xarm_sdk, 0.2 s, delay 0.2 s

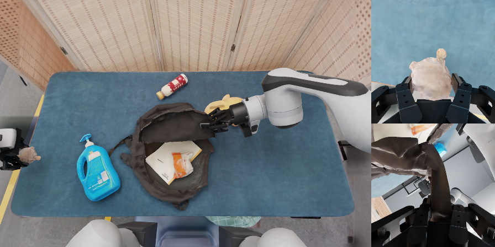R 436 -38 210, -27 94 -20, -83 -12 55, 10. L 313 654 107, 0 0 -100, -97 -25 0, 57. Camera 150 6 878, 40 3 -92, 5 -100 -1
right.set_servo_cartesian([436.4, -38.2, 210.0, 109.8, 54.3, -147.8])
right.set_gripper_position(96)
left.set_servo_cartesian([313.1, 654.3, 106.5, -179.9, 0.1, -75.4])
left.set_gripper_position(566)

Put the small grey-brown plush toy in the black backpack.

right.set_servo_cartesian([436.4, -38.2, 210.0, 109.9, 54.4, -147.7])
right.set_gripper_position(0)
left.set_servo_cartesian([309.7, 596.2, 113.1, -179.9, -0.1, -75.3])
left.set_gripper_position(165)
